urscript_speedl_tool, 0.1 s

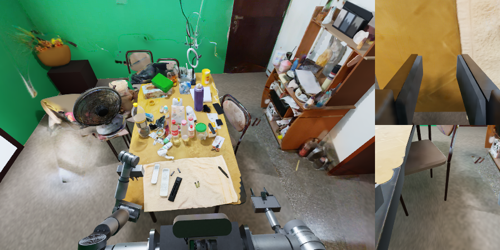R 451 1194 451, -2 38 92, 100 -1 3, 80. L -380 1145 513, -1 100 0, 100 1 2, 22. Camera 1266, -2 75 66, 100 2 0

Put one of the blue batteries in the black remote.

speedl(in_tool([0.000, 0.000, 0.000, 0.00, 0.00, 0.00]), a=5) # right
rq_move(0) # right
speedl(in_tool([0.001, 0.002, -0.008, 0.07, -0.03, 0.02]), a=5) # left
rq_move(184) # left
